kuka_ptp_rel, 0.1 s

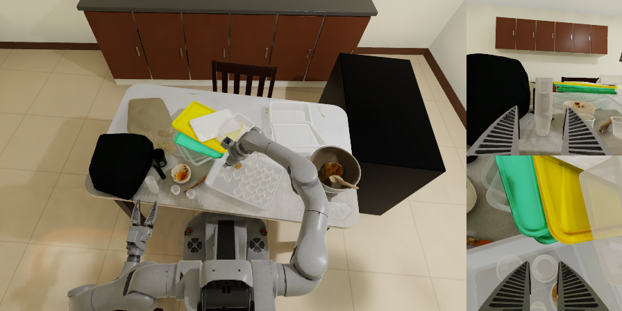R joints 3 -20 -101 -66 86 -58 6, 630 -4 54, 23 26 -94, 76 -65 1, 46. L joints 108 66 53 -79 -33 -78 38, 391 383 79, 99 -10 9, -10 -100 0, 75. Camera -97 4 1322, 52 -3 -85, -1 -100 3

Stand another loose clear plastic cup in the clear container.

R: PTP_REL {A1 0.68, A2 -3.59, A3 2.16, A4 -4.35, A5 5.12, A6 -2.24, A7 -6.18}
R: GRIP(46.9)
L: GRIP(75.9)
